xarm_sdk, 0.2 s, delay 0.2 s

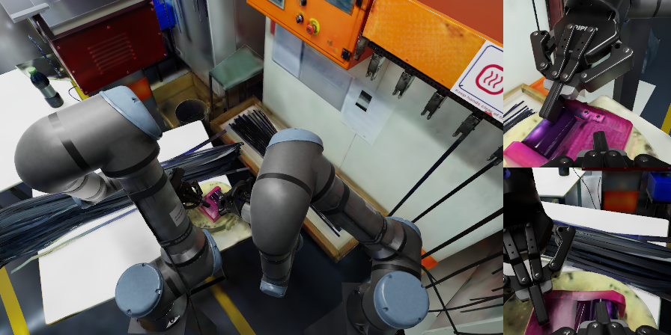R 368 169 110, 56 66 -50, 76 -64 0, 0. L 333 217 99, -22 -84 -50, -97 26 0, 1. Camera -141 32 1084, 54 2 -84, 4 -100 -1
right.set_servo_cartesian([368.4, 169.1, 109.6, -179.8, -60.1, 49.7])
right.set_gripper_position(2)
left.set_servo_cartesian([333.0, 216.8, 98.9, -179.6, -59.9, -105.3])
left.set_gripper_position(5)

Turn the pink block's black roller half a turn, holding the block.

right.set_servo_cartesian([367.7, 170.2, 102.0, -179.6, -60.1, 49.7])
right.set_gripper_position(0)
left.set_servo_cartesian([333.0, 216.9, 99.0, -179.6, -59.8, -105.4])
left.set_gripper_position(0)
